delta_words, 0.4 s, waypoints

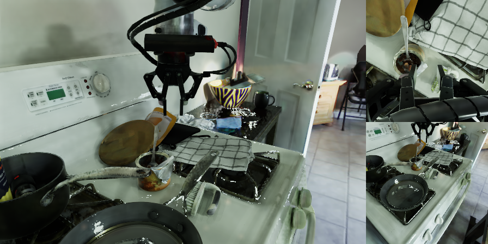R -24 195 581, -2 100 -2, 100 2 6, 36. Camera 373, 0 36 93, 100 0 0

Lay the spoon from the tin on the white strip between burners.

R left 47 down 36 away 24 tipaway 1 cw 4 tipright 1
